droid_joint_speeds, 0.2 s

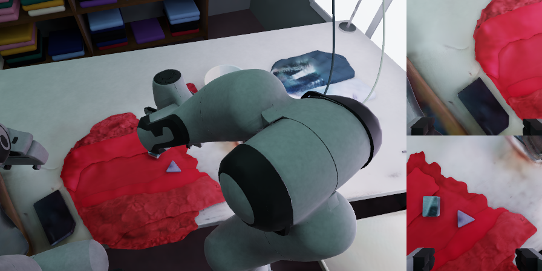R joints 20 -16 0 -156 0 140 102, 368 -100 226, 0 -1 -100, -61 -79 1, 76. L joints 7 -15 16 -153 6 138 76, 373 383 235, -1 0 -100, -22 -97 0, 78. Camera -150 -72 979, 56 -13 -82, -22 -97 0

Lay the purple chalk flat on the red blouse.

[-0.01, 0.00, 0.01, 0.00, 0.01, 0.00, 0.00, 0.00, 0.00, 0.00, 0.00, 0.00, 0.00, 0.00, 0.00, 0.00]
